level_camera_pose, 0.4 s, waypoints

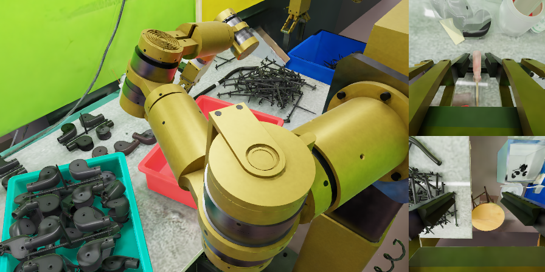R 336 588 1156, 0 100 -2, 64 1 77, 91. L -75 638 892, -33 86 39, 58 -14 80, 33. Camera 670, 0 67 74, 100 -1 0
R584647539500600498564501577091 L481659473467586539558486580033

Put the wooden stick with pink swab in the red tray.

R584647539501600498564501577091 L481659473467586539558486580000
